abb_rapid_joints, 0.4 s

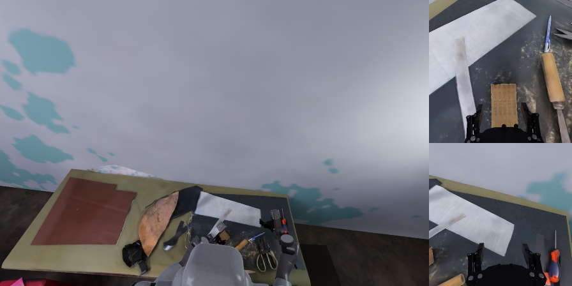R joints -9 11 22 -96 -12 29 41, 463 -345 213, 77 21 -61, 25 -97 -1, 70. L joints -6 6 42 -70 2 28 -13, 397 -48 59, 44 -51 -74, -76 -65 0, 70. Camera -61 2 1454, 70 1 -71, 3 -100 1
T_ROB_R: MoveAbsJ [-9.0,10.7,21.8,-95.8,-11.8,28.7,41.1], vmax, fine, tool0;
T_ROB_R: g_MoveTo 70.2;
T_ROB_L: MoveAbsJ [-6.5,6.2,41.7,-69.6,1.7,27.8,-12.7], vmax, fine, tool0;
T_ROB_L: g_MoveTo 70.2;

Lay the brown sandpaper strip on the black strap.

T_ROB_L: MoveAbsJ [-14.5,-1.6,45.0,-49.9,-1.2,19.4,-9.6], vmax, fine, tool0;
